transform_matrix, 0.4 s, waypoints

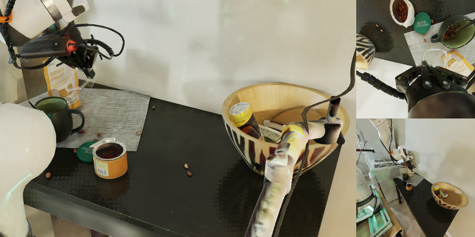R 562 95 192, 30 -27 -91, 11 96 -25, 3. Camera -431 -441 761, 81 24 -54, 28 -96 0
matrix: -0.945 0.115 0.305 0.562 0.029 0.962 -0.270 0.095 -0.324 -0.247 -0.913 0.192; gripper: 0.003

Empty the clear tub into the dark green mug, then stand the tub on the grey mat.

matrix: -0.947 0.322 0.020 0.611 0.322 0.945 0.062 0.068 0.001 0.065 -0.998 0.113; gripper: 0.000
